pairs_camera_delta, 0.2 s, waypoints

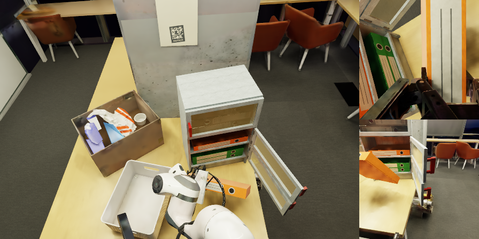R 123 314 1170, 61 20 77, -19 98 -11, 45. Camera 1389, -7 -67 -74

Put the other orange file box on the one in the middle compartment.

position x=+34 y=+21 z=-6 rotation rx=+19.7 ry=+1.5 rz=-8.8 grip=-40
